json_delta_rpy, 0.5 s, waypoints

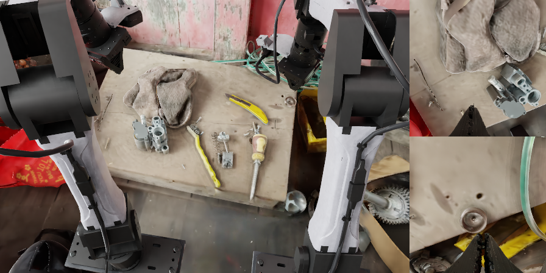R 418 -122 54, -1 -1 -100, 87 -50 0, 5. L 330 250 149, 5 -23 -97, -36 -91 20, 0. Camera -117 1 701, 49 8 -87, 15 -99 0

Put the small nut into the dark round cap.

{"right": {"position": {"x": -8.5, "y": 2.6, "z": -12.2}, "rotation": {"roll": 0.2, "pitch": 0.1, "yaw": 0.0}, "grip": 0.00}, "left": {"position": {"x": -0.1, "y": 0.0, "z": 0.0}, "rotation": {"roll": 0.0, "pitch": 0.1, "yaw": 0.1}}}
